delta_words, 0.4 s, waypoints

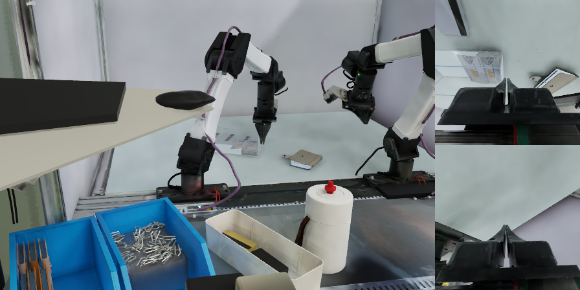R 497 410 1361, -1 92 38, 20 -37 91, 0. L 159 483 1369, 3 99 15, 97 1 -23, 0. Camera 534, 0 35 94, 100 0 0

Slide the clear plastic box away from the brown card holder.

R right 0 L left 21 up 8 away 7 tipaway 2 cw 2 tipright 1
